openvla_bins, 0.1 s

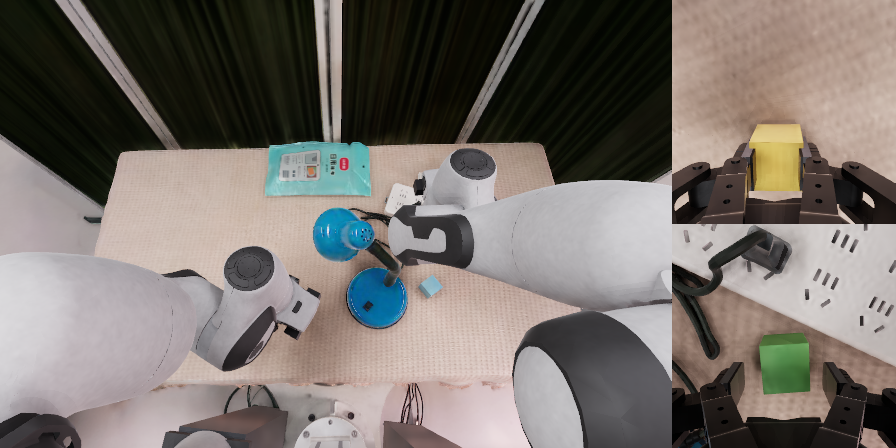R 218 37 857, 2 40 91, 100 -8 2, 57. L -115 195 799, 1 41 91, -46 81 -36, 25. Camera 840, -2 -40 -92

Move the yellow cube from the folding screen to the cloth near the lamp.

128 128 128 128 127 128 47 128 129 128 127 128 128 181
